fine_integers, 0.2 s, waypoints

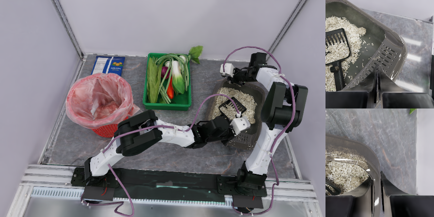R 511 -299 89, 46 54 -70, 88 -14 46, 10. L 199 -282 96, 31 -90 -31, -94 -33 -1, 0. Camera -150 32 848, 52 1 -85, 5 -100 2
51083,-29890,8928,-20052,-20216,-11809,997,19950,-28220,9633,17106,-12237,12540,0

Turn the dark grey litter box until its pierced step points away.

51346,-33452,8631,-22244,-18749,-12096,286,20425,-26000,8374,17547,-12285,12362,0
